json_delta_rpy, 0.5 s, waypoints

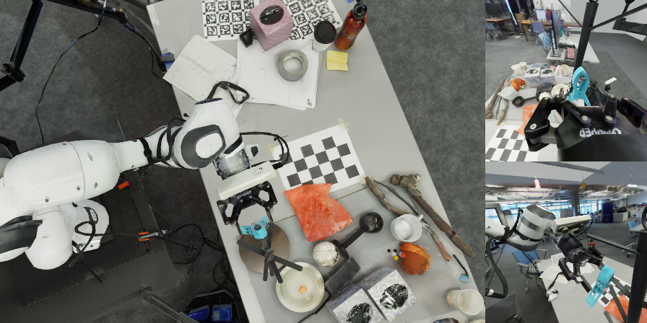R 500 -229 377, -2 -88 -48, -100 -1 5, 79. Camera 470 -233 1465, 6 16 -99, 92 -38 -1

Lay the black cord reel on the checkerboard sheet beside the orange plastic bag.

{"arm": {"position": {"x": 0.3, "y": 50.8, "z": 22.2}, "rotation": {"roll": 1.0, "pitch": -0.8, "yaw": -2.0}}}
